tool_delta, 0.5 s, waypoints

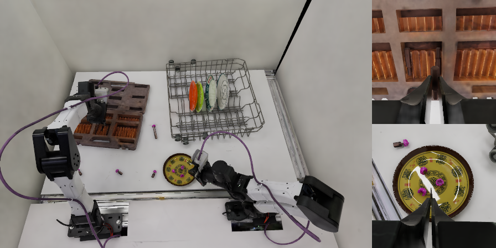R 37 918 336, -79 40 46, 51 0 86, 2. L -365 899 561, 4 91 40, 100 -1 -8, 11. Camera 984, 2 85 53, 100 -2 0

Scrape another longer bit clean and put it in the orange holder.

R498501500499499500498 L503482519499499502489
